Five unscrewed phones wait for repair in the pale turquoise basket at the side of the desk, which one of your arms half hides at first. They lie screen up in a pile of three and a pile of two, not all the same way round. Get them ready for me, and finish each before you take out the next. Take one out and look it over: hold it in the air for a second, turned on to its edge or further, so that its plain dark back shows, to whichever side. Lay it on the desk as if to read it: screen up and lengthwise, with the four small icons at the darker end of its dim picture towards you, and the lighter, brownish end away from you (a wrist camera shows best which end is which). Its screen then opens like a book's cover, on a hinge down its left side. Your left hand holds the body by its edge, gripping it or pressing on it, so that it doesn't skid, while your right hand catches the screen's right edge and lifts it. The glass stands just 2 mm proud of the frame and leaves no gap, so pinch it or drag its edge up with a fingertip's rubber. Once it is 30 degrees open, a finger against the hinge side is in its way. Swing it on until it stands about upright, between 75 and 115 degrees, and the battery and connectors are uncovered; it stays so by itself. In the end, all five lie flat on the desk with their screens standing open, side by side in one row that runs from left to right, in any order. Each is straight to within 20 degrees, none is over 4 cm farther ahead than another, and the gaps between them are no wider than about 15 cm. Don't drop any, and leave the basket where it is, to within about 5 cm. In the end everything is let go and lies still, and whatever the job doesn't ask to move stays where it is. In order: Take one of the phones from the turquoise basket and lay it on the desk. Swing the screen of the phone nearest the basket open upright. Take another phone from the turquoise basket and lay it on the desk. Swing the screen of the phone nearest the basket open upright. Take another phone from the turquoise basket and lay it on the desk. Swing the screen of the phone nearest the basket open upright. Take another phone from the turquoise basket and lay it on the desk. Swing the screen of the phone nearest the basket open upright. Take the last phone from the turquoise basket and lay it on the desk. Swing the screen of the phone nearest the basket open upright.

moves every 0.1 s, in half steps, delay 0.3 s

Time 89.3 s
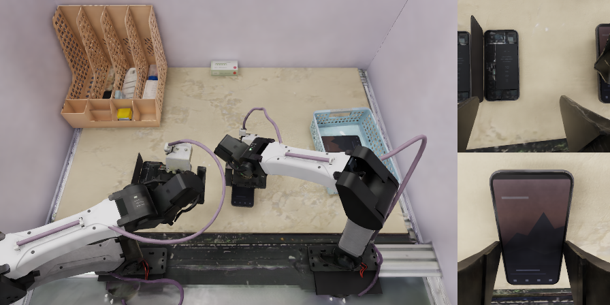C562 R511707331500594534600503491070 L467681322508563577599501489087

R523540486491502488490
R523532486491502488490
R527526483491502485490
R529522483491502485490
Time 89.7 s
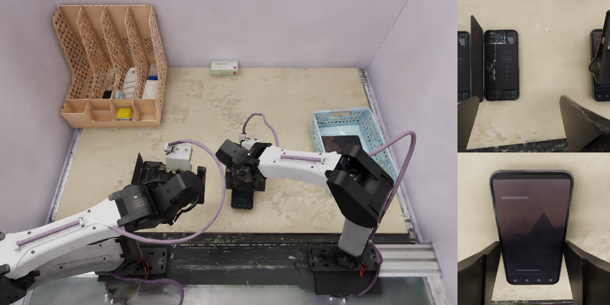C562 R511712331499594534600504491070 L467681322508563577599501489087

R530522481491502485490
R530522481491502485490
R530522481489502484490
R530520481491502485490
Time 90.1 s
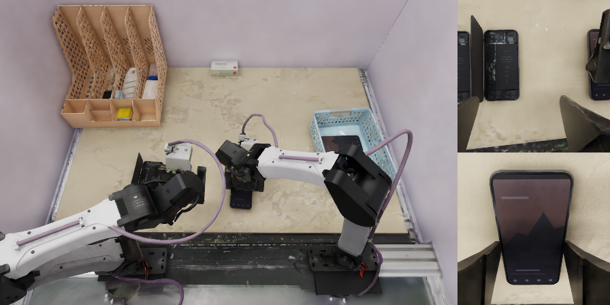C562 R511713331499594534600505491070 L467681322508563577599501489087

R527514483492502486490
R523508486493502489490
R522508487495502490490
R514504492497500493490
R504500498499500497490
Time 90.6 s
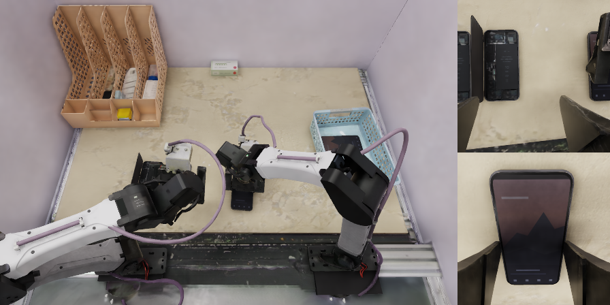C562 R511714331501595533600503491070 L467681322508563577599501489087

R500498500500500500520
R499498502500500500520
R499498502500500500519
hold
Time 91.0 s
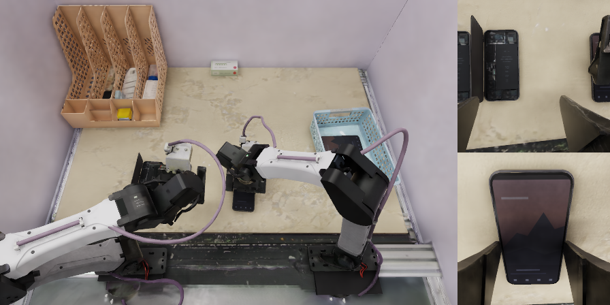C562 R513715330503595531600500491070 L467681322508563577599501489087

hold
hold
hold
R495494504502500501500
